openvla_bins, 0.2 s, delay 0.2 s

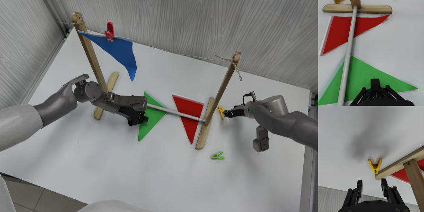R 272 16 899, -18 0 98, -92 37 -16, 38. L -49 52 915, 70 37 61, -16 91 -37, 0. Camera 897, 0 -40 -92

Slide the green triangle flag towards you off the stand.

127 129 130 128 128 128 134 129 128 129 125 126 129 0
